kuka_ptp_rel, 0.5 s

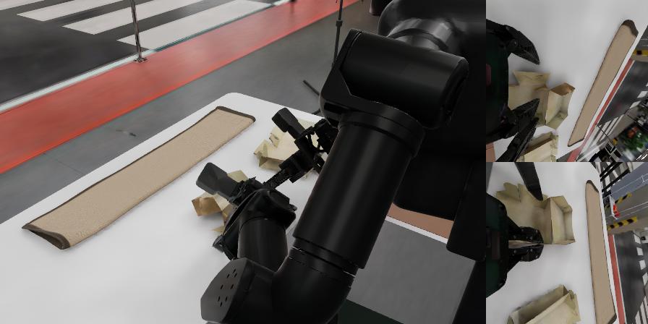R joints -9 -46 58 -124 -73 10 -61, 352 -94 31, 65 12 -75, 1 -99 -15, 2. L joints -11 49 -57 -121 86 7 47, 359 56 27, 57 -34 -75, 0 -91 41, 88. Camera -95 757 737, 43 -73 -54, -86 -51 0

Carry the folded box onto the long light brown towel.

R: GRIP(0.0)
L: PTP_REL {A1 0.31, A2 -1.34, A3 -0.74, A4 -1.24, A5 -1.11, A6 -0.23, A7 2.70}
L: GRIP(60.6)
